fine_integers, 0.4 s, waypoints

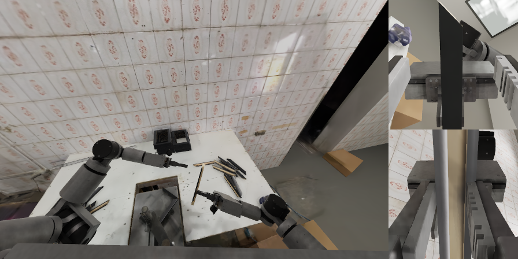R 326 -5 252, 20 94 29, -59 -12 80, 15. L 405 57 322, -9 -97 -21, -59 -12 80, 42. Base. Camera 78 -2 793, 77 3 -64, 2 -100 -2
32633,-468,25168,-2870,15515,19558,1503,40471,5747,32249,16882,-6225,3791,4156,0,0,0

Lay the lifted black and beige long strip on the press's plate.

32642,-462,25171,-2865,15512,19560,0,38813,-597,30325,16798,-6129,3859,4194,0,0,0
